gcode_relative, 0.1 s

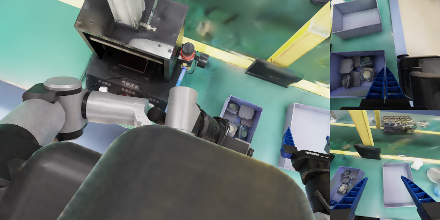R 298 -336 157, 74 11 -66, 15 -99 -1, 101. L 205 -156 66, -2 -58 -81, -100 4 0, 3. Camera 121 7 916, 14 5 -99, 35 -94 0

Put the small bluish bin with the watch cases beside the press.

T1 G91 G1 X0.0 Y0.0 Z0.0 A0.0 B0.0 C0.0 S101.8
T2 G91 G1 X-1.7 Y5.1 Z7.3 A-0.5 B0.2 C-1.0 S0.0
